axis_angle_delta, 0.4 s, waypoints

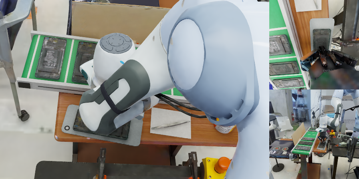R 463 118 28, 0 0 -100, -97 22 0, 10. Camera 1 200 893, 54 -18 -82, -9 -98 15

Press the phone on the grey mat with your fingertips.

position: -0.4 -0.2 -0.8; rotation: -0.74 -0.62 -0.24 0.3; gripper: 0.0
